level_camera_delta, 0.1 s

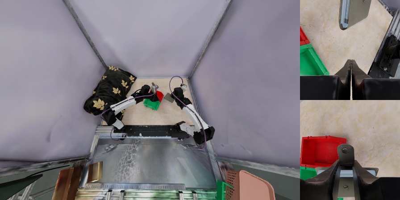R 211 729 476, 9 53 84, 85 40 -34, 20. L 57 732 413, 85 47 24, 47 -46 -75, 0. Camera 972, -3 87 49, 100 4 0

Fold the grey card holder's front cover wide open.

R505479507512510506480 L525468523480497478500
